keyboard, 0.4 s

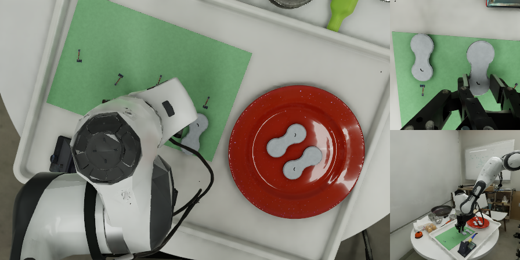R -101 796 -88, 0 100 0, -96 0 28, 34. Camera 855, -3 99 -15, 100 3 0

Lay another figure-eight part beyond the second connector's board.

> d1 f7 x34
